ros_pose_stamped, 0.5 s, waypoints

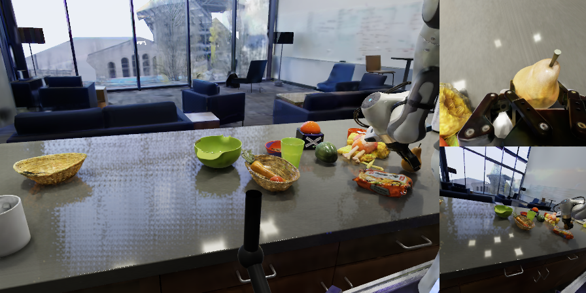R 407 -376 30, -10 -67 -74, -93 33 -17, 63. Camera -257 660 475, 87 -34 -35, -36 -93 0
pose: {position: {x: 0.4068, y: -0.3759, z: 0.0301}, orientation: {x: 0.514, y: -0.777, z: 0.269, w: 0.244}}
gripper: {position: 0.0629}

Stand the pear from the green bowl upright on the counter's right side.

pose: {position: {x: 0.4049, y: -0.3739, z: 0.0286}, orientation: {x: 0.515, y: -0.777, z: 0.266, w: 0.246}}
gripper: {position: 0.0882}
